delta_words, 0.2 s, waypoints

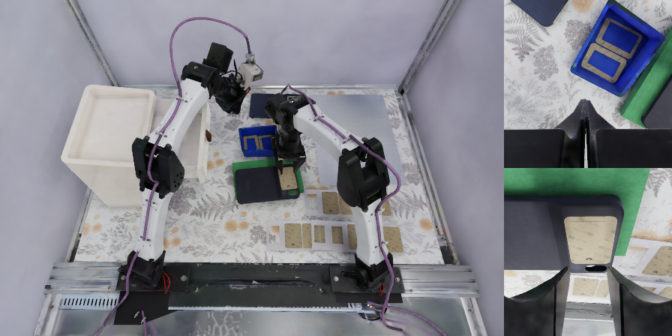R 102 859 500, -1 100 2, 99 0 12, 40. L -54 764 662, 49 79 36, 57 2 -82, 0. Camera 951, -1 86 51, 100 1 0

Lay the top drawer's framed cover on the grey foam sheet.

R up 4 near 1 tipaway 0 close 1 L right 0 tipaway 0
